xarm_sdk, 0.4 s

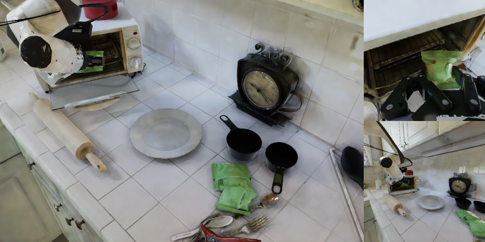R 654 226 115, 69 45 -57, 55 -84 0, 58. Camera 124 -555 659, 59 45 -67, 60 -80 0
arm.set_servo_cartesian([654.3, 225.5, 115.0, -179.7, -55.2, 33.0])
arm.set_gripper_position(567)

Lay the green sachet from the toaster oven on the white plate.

arm.set_servo_cartesian([609.2, 167.7, 136.2, -180.0, -56.4, 34.8])
arm.set_gripper_position(177)
